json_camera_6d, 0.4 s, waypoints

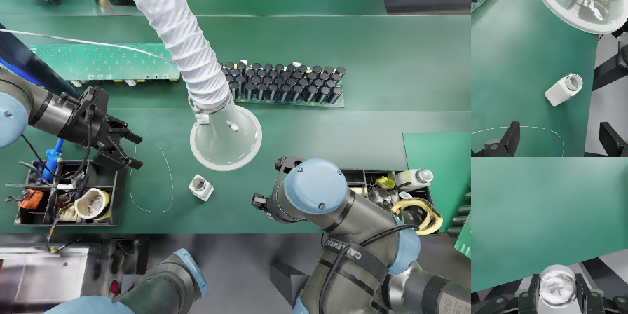R 105 142 610, -1 32 95, 96 27 -8, 42. L -243 -10 601, 63 38 67, 27 71 -65, 88. Camera 790, 0 -32 -95
{"right": {"position": [0.105, 0.142, 0.610], "rotation": [0.282, -0.907, 0.313, 0.959, 0.269, -0.085], "gripper": 0.042}, "left": {"position": [-0.243, -0.010, 0.601], "rotation": [0.726, -0.596, -0.344, 0.269, 0.706, -0.655], "gripper": 0.088}}

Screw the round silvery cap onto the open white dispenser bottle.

{"right": {"position": [0.105, 0.142, 0.610], "rotation": [0.282, -0.907, 0.313, 0.959, 0.269, -0.084], "gripper": 0.002}, "left": {"position": [-0.215, 0.011, 0.668], "rotation": [0.624, -0.382, -0.681, -0.183, 0.776, -0.603], "gripper": 0.088}}
